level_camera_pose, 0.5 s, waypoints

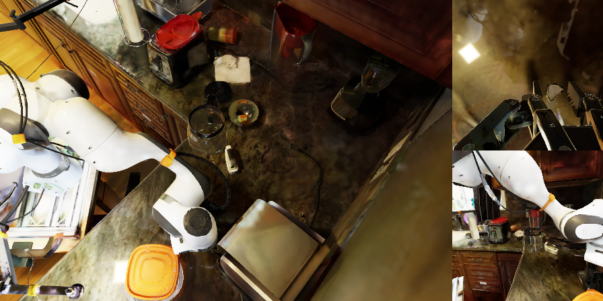R -66 1068 170, 0 100 0, 86 0 -51, 34. Camera 1446, 0 90 45, 100 0 0
R484767292500600500586500449034

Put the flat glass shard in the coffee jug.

R483766293500600500586500449000
